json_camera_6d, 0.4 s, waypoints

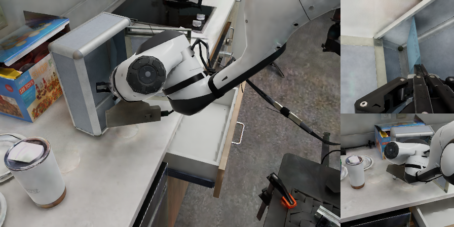R -158 -75 826, -34 -1 94, -93 11 -34, 2. Camera 808, 0 -73 -68
{"arm": {"position": [-0.158, -0.075, 0.826], "rotation": [0.097, 0.994, 0.050, -0.935, 0.108, -0.338], "gripper": 0.002}}

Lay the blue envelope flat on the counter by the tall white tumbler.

{"arm": {"position": [-0.158, -0.074, 0.824], "rotation": [0.097, 0.994, 0.047, -0.935, 0.107, -0.339], "gripper": 0.000}}
